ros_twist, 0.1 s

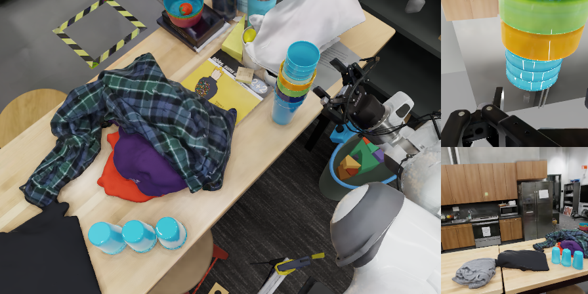R 622 268 265, -13 90 42, -99 -15 0, 88. Camera 123 149 909, 30 26 -92, 65 -76 0

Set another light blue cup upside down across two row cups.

twist: {linear: {x: -0.006, y: 0.056, z: 0.026}, angular: {x: 0.00, y: 0.00, z: 0.00}}
gripper: {position: 0.088}
